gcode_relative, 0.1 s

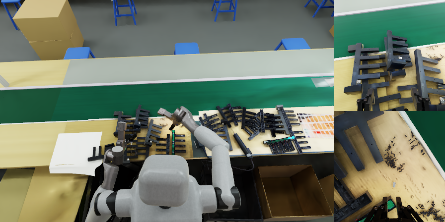R 563 -55 41, 17 19 -97, 80 -60 3, 15. L 466 231 176, 80 -12 -59, -15 -99 -1, 70. Camera -136 -14 1333, 55 -1 -83, -4 -100 -2

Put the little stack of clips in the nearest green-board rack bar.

T1 G91 G1 X5.8 Y2.3 Z-3.8 A0.5 B-0.2 C-1.9 S16.8
